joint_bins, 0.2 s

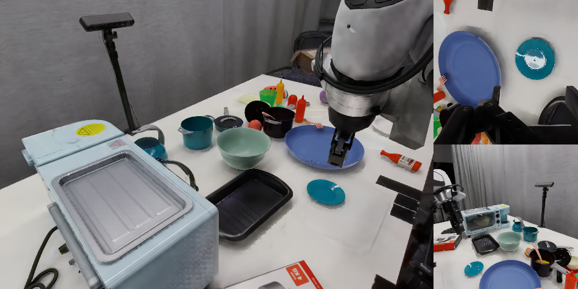R joints -3 -11 25 -144 -30 123 31, 419 65 196, 8 -49 -87, -14 86 -50, 75. Camera 312 577 498, 57 -62 -54, -74 -67 -1

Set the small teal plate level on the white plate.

133 164 133 135 87 118 172 100
